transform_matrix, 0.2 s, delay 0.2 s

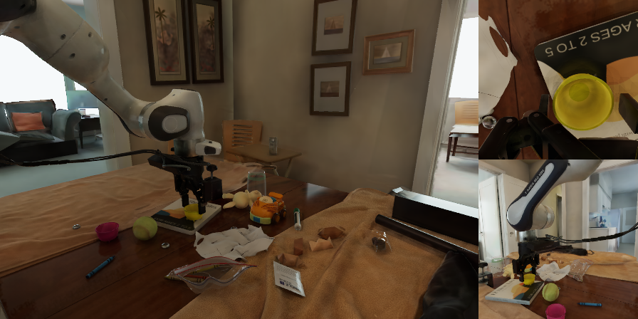R 626 228 47, 1 -1 -100, -11 99 -1, 74. Camera 207 -453 415, 64 72 -26, 75 -66 -1
matrix: -0.994 -0.109 0.007 0.626 -0.110 0.994 -0.005 0.228 -0.007 -0.006 -1.000 0.047; gripper: 0.074

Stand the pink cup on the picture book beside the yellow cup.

matrix: -0.996 -0.091 -0.003 0.629 -0.091 0.996 0.004 0.229 0.002 0.004 -1.000 0.044; gripper: 0.075
